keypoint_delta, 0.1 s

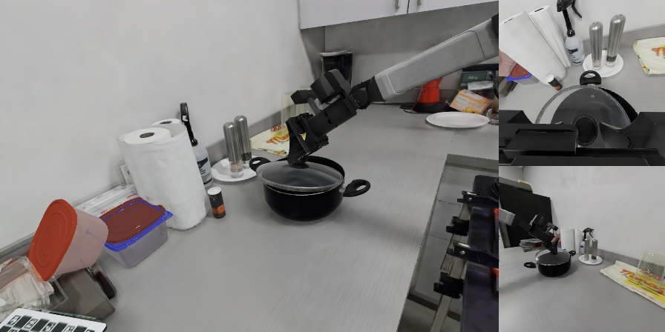R 100 320 663, -70 60 39, 61 20 77, 74. Camera 483, -6 44 89, 99 13 0

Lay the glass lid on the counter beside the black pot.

R500502500501502498500503498
